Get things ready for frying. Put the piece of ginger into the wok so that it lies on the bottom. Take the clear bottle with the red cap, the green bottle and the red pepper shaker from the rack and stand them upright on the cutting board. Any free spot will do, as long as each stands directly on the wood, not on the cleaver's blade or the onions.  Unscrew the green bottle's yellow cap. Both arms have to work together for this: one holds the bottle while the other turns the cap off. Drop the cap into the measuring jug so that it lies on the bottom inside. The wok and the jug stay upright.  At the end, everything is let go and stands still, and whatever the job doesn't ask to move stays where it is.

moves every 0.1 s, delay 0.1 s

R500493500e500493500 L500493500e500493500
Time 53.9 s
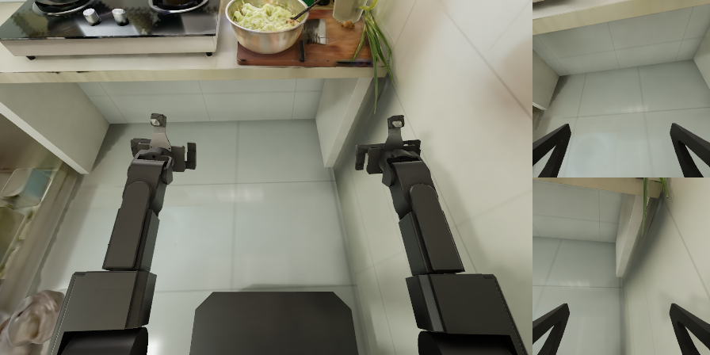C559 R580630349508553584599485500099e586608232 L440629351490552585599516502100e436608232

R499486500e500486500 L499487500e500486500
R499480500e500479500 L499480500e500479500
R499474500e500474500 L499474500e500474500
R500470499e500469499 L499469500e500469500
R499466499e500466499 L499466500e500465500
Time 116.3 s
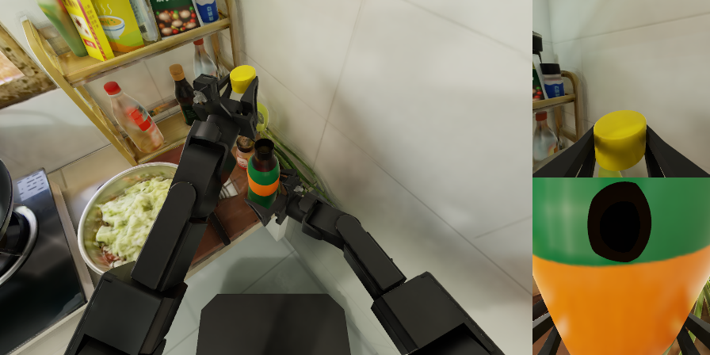C559 R493637322418508556556499583099e578612234 L488574348533476591594499465042e436611240

R537504474499503499500 L474538562495500501490
R546509466498506498500 L475543560495499501490
R537507469498507498500 L478548547495498502490
R526502478499507499500 L483554537494498501490
R514498490501504500500 L490549521495499500490
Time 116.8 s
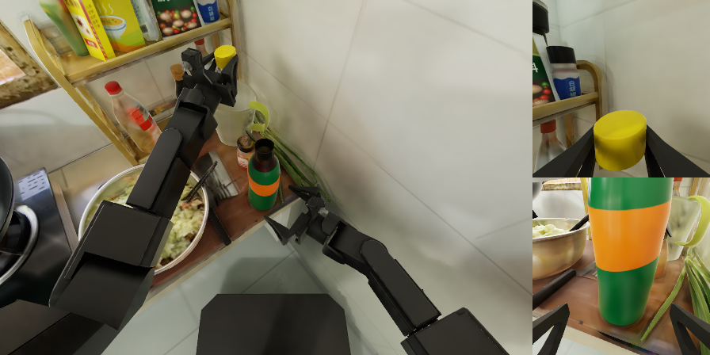C559 R506638311421509561561500579099e586611222 L477584375535474590593501464042e430603260

R509501495 L494546512494499501490
R508504499 L501527503496500500490
R508504499 L504515500497501500490
R508504499 L506509498
R507503499 L505509498
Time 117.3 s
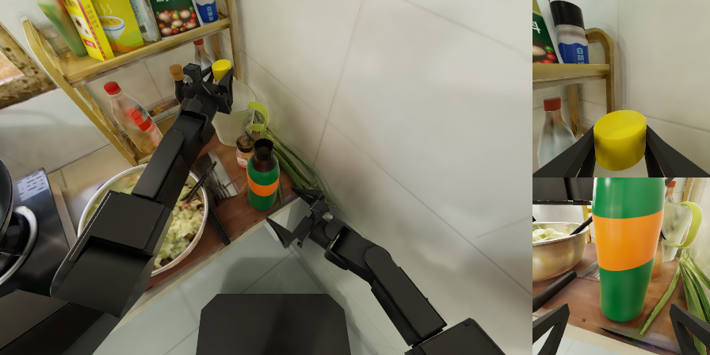C559 R507637309422508562563500578099e586610219 L473595380533477592594500466042e430602264

R504503498 L506509497
R501501498 L506510497
L505509497
L504506498
L503503498
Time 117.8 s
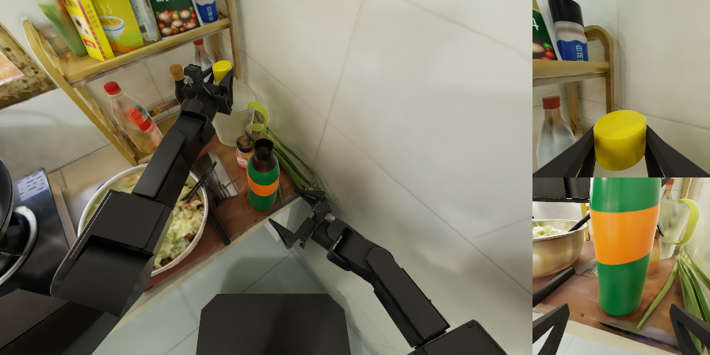C559 R509637309423509563563499578099e587610218 L473596380534478592594500466042e430602264

L502502498
L502502498
L502501499
hold
hold
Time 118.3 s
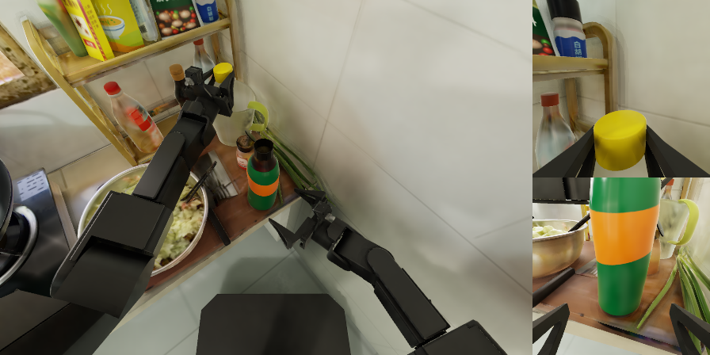C559 R509637309423509563563499578099e587610218 L474597380534479592594500465042e430602263

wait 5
L500499500500500500517
L500499500500500500517
L500499500500500500516
hold
hold
hold
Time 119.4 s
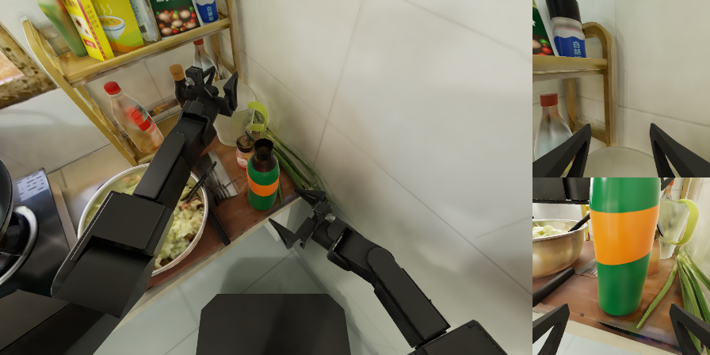C559 R509637309423509563563499578099e587610218 L474597380534479592594500465058e430602263

hold
L494494491
L488490481
L473485470501492500500
L456482468502484501500
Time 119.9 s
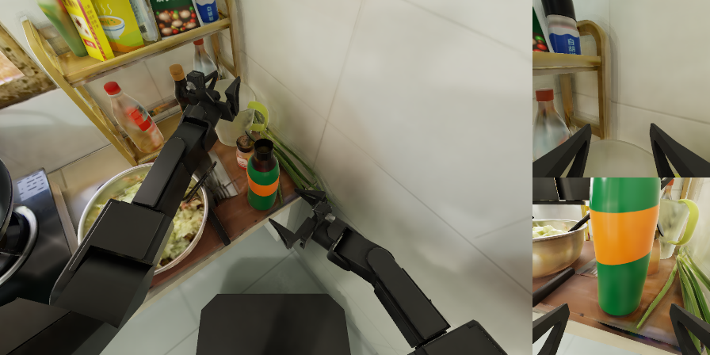C559 R509637309423509563563499578099e587610218 L474598375533481592594498466058e430604259

L452483471504479501500
L455487477503476500500
L458491481502475499500
L465492480502475498500
L463495480502475498500
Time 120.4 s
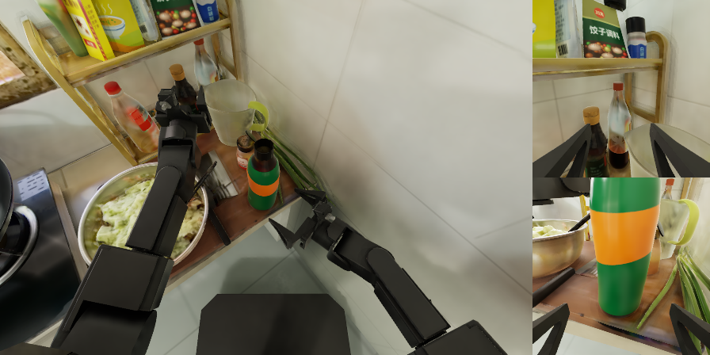C559 R509637309423509563563499578099e587610218 L452597363494481598600501506058e434610243

L459496480502474499500
L458498481501473499500
L460499481501474498500
L460504487500477498500
L459509493499479499500
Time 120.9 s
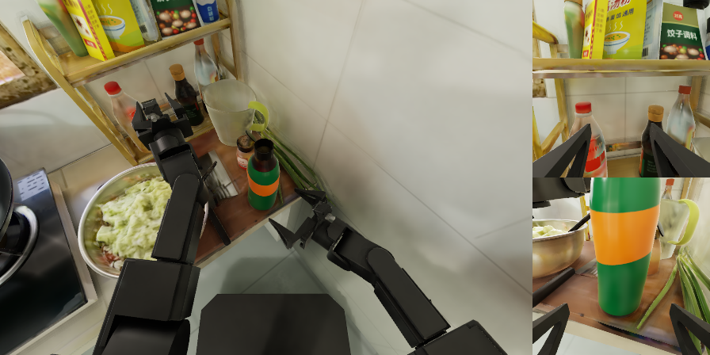C559 R509637309423509563563499578099e587610218 L434597353451480585587499550058e446613240

L460512506499484500500
L465513517500490500500
L473514518499495500500e486492523
L478513513498497500500e484493516
L484503507499499503500
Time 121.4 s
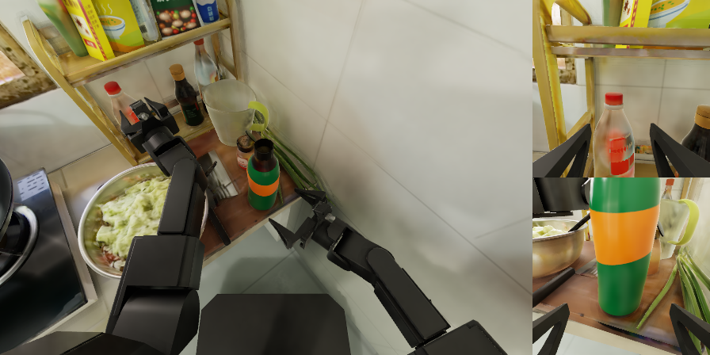C559 R509637309423509563563499578099e587610218 L420604357435482574575498566058e449612247

L489498504
L492495502
L492495501
L492495501
L492495501
L493495501
L495497500
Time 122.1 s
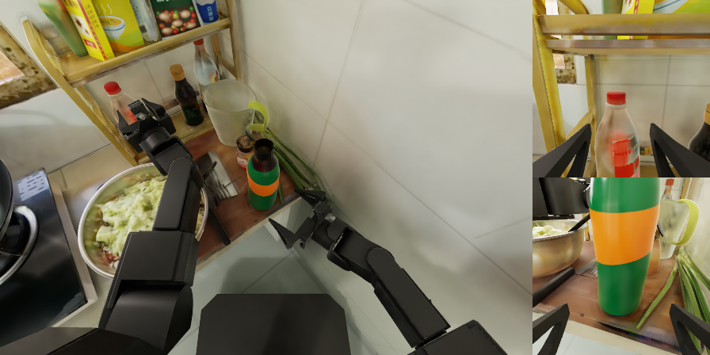C559 R509637309423509563563499578099e587610218 L418605358435481574575499566058e446611249

L498499500
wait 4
L490503507
L482506515
L472504522
L468502525
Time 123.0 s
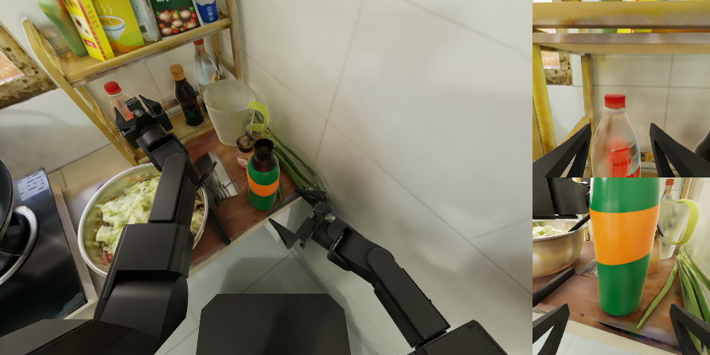C559 R509637309423509563563499578099e587610218 L414606362436481574576499565058e443609253

L471499525
L474497523
L480499517
L484500513
L492503505
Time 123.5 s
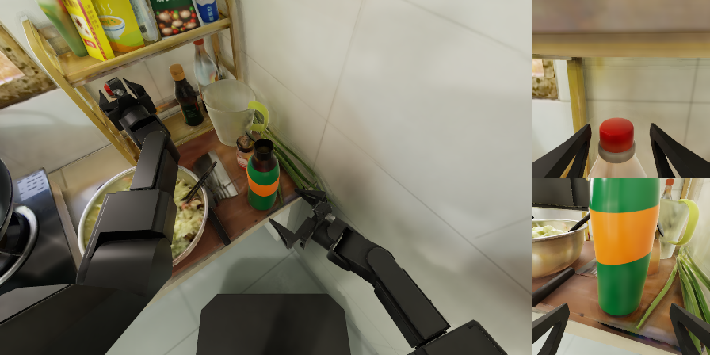C559 R509637309423509563563499578099e587610218 L402603374435480574575499566058e437604264

L496503501
L499502498
L499502498
L499501498
L499501498
L499501498500500499460
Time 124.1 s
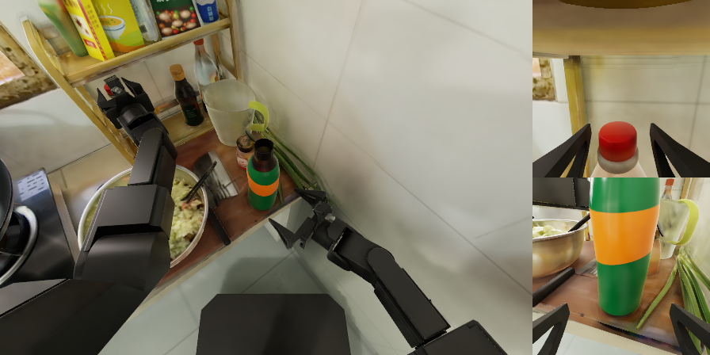C559 R509637309423509563563499578099e587610218 L401604375435481574575500566058e436602266

L500500499500500500460
L500499500500500500460
L500499500500500500469
L500498500500500500469
L501499500500500500469
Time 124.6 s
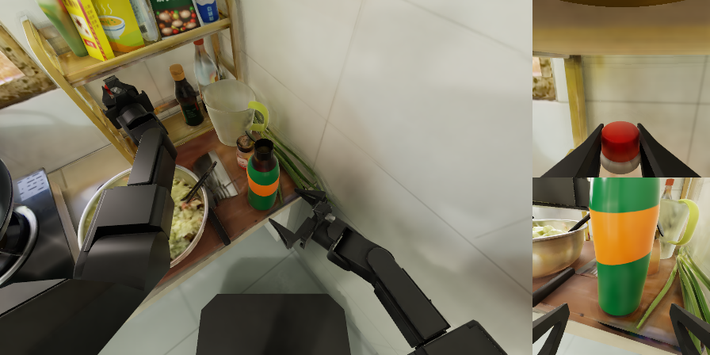C559 R509637309423509563563499578099e587610218 L401604375435481574575500566032e436603266

L501491500
L501483500
L502477499
L502473499503501502490
L502478501503501502490
L502485502502501502490
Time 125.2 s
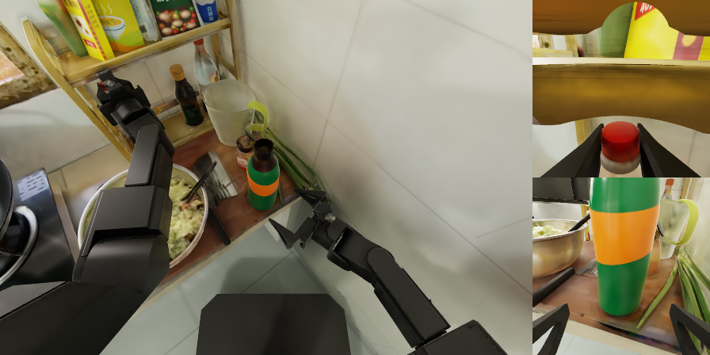C559 R509637309423509563563499578099e587610218 L400600374434484573574499567032e436603265

L503491502
L503491501501501503490
L503491501502501503490
L502491502
L501494501
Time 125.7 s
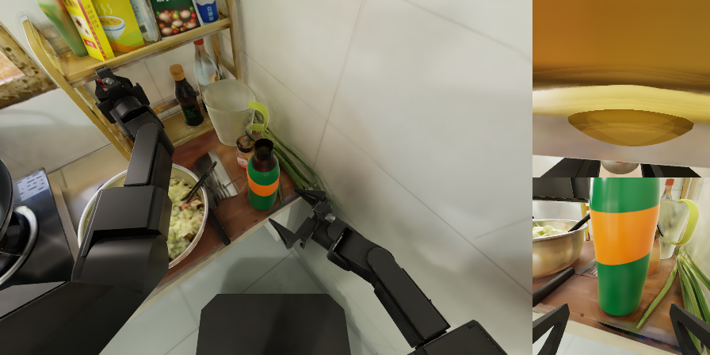C559 R509637309423509563563499578099e587610218 L400598374434482573574499567032e436603265

L501496500
L501497500
L501498501
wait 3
L509499492
L518499485
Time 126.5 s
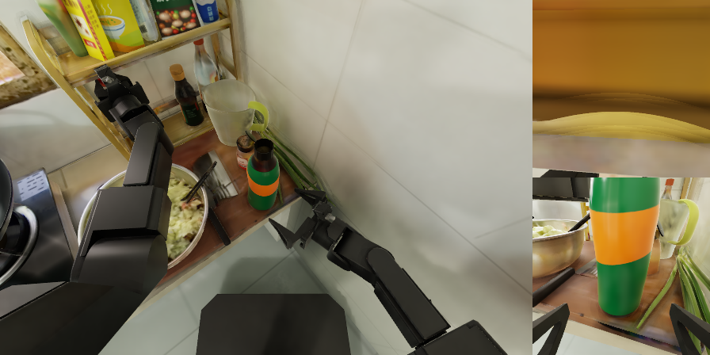C559 R509637309423509563563499578099e587610218 L401597374434481573575500567032e435603263

L532498476500504499490
L542498472500508498490
L548495471502515498490
L545494472503520498490
L536492473503519498490
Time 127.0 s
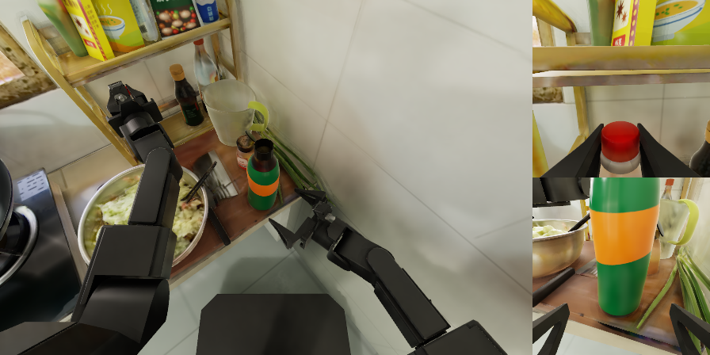C559 R509637309423509563563499578099e587610218 L416598362446482583584501555032e436609249

L526491475502516500490
L516493482502511500490
L513496489502508499490
L507503495501504499490
L502508498
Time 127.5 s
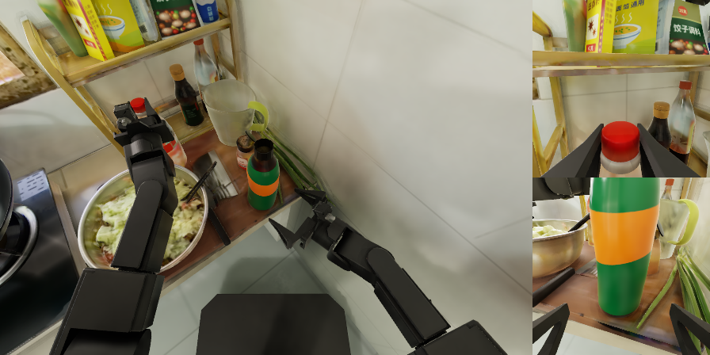C559 R509637309423509563563499578099e587610218 L427598354466481592594500535032e432611235

L499512500
L498517501
L498515501
L498510501
L499506500
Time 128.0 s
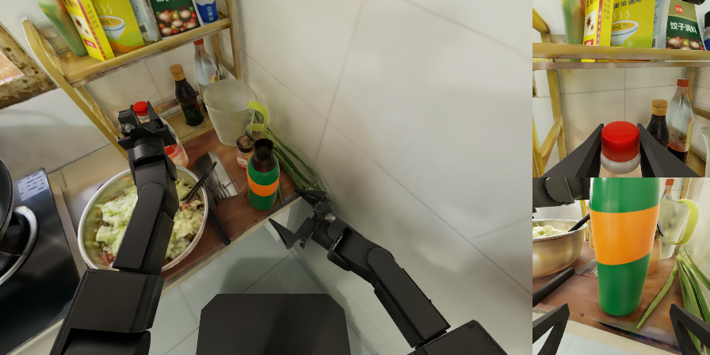C559 R509637309423509563563499578099e587610218 L428600353467479592594500534032e432611234

L499505500
L499505500
L499505500
L499504500
L500503500
L500502500
L500502500
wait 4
L500501500500500500539
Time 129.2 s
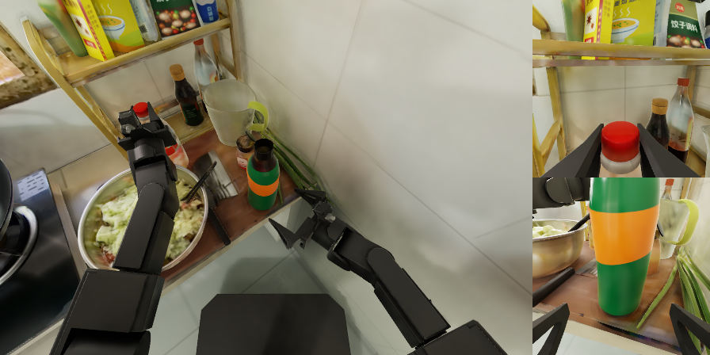C559 R509637309423509563563499578099e587610218 L428601353467480592594500534032e432611234

L500501500499500500539
L500501500499500500534
L500496499501500500513
L501497500
L500497500
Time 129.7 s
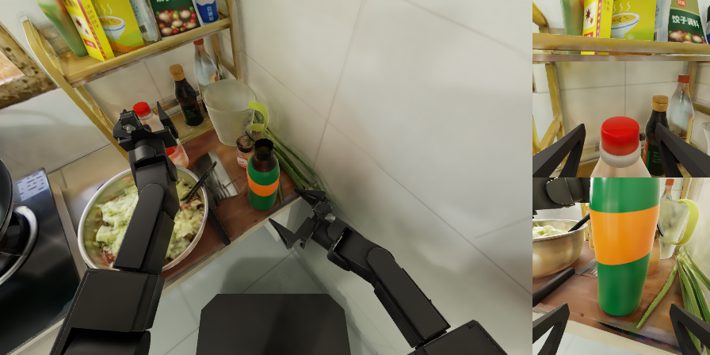C559 R509637309423509563563499578099e587610218 L427602354467481592594500534070e432611233

L500497500
L504492489
L508488479
L514476465500501500500
L517465459498501499500
L518454465498502497500
L516451474497502496500
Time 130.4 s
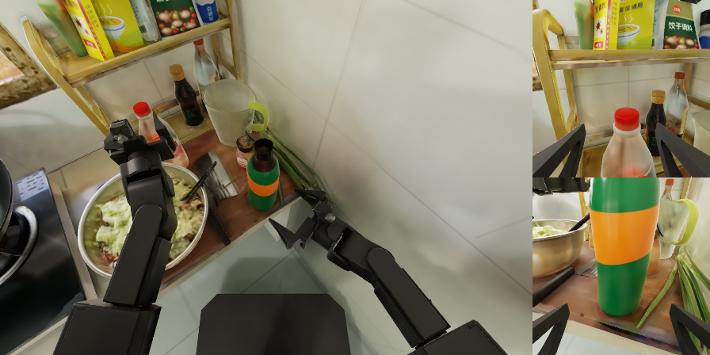C559 R509637309423509563563499578099e587610218 L430597340465489593594501535070e432612223

L511457484498501498500
L509465488500502499500
L505481494
L503489497
L502495499
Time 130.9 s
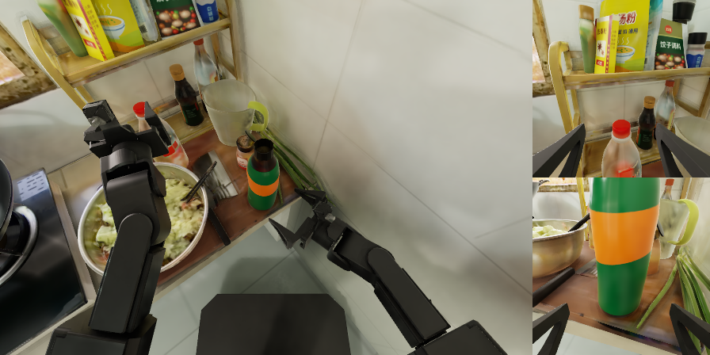C559 R509637309423509563563499578099e587610218 L434584334466496594594499534070e432612220

L502496499
L502495499
L502496499
L501496499
L500498500
L499498500
hold
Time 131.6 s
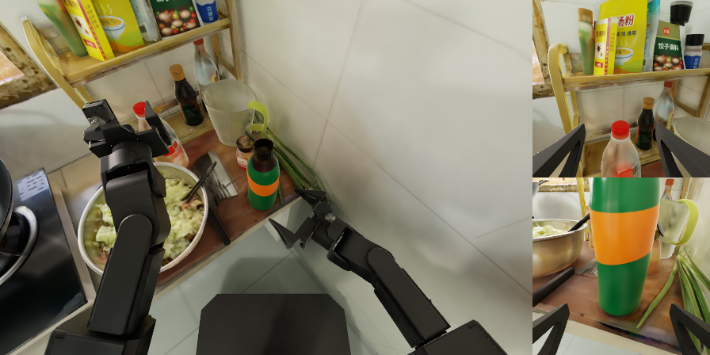C559 R509637309423509563563499578099e587610218 L435584334467495594594499533070e431612220

hold
hold
hold
hold
hold
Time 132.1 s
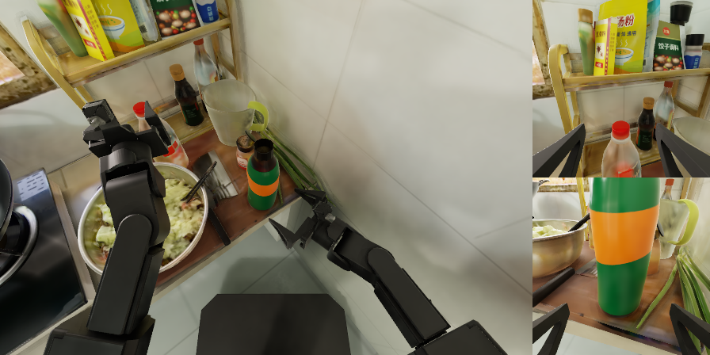C559 R509637309423509563563499578099e587610218 L434584334467495594594500533070e431612220

hold
hold
hold
hold
hold
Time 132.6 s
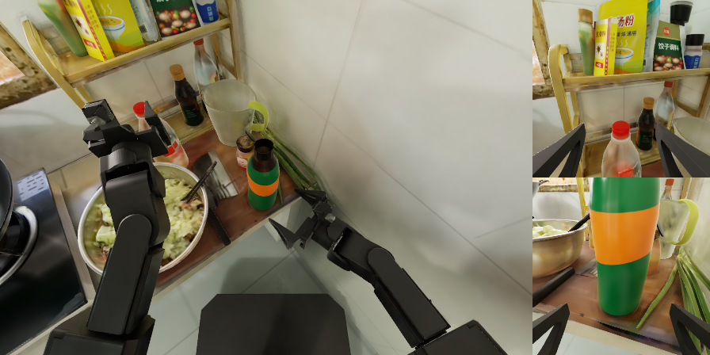C559 R509637309423509563563499578099e587610218 L434584334467495594594500533070e431612220

hold
hold
hold
hold
hold
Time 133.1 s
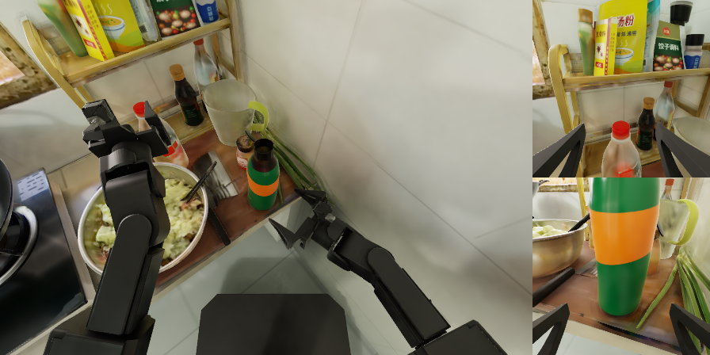C559 R509637309423509563563499578099e587610218 L434584334467495594594500533070e431612220

done
